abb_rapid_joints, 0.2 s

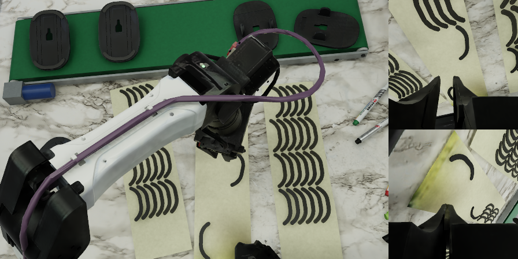R joints 81 80 30 1 10 -66, 113 3 39, 27 61 -74, 51 56 65, 0. L joints -44 113 96 -62 -2 -27, 278 33 93, 16 -8 -98, -30 -95 3, 17. Camera 4 0 852, 38 10 -92, 4 -99 -9
T_ROB_R: MoveAbsJ [80.8,80.4,30.1,0.8,9.8,-65.6], vmax, fine, tool0;
T_ROB_R: g_MoveTo 0.0;
T_ROB_L: MoveAbsJ [-43.6,113.2,95.6,-62.0,-2.1,-27.2], vmax, fine, tool0;
T_ROB_L: g_MoveTo 17.4;

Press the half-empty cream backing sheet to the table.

T_ROB_R: MoveAbsJ [81.0,84.1,28.0,4.7,8.2,-66.5], vmax, fine, tool0;
T_ROB_L: MoveAbsJ [-46.8,118.5,98.9,-61.0,-5.8,-34.7], vmax, fine, tool0;
T_ROB_L: g_MoveTo 18.4;
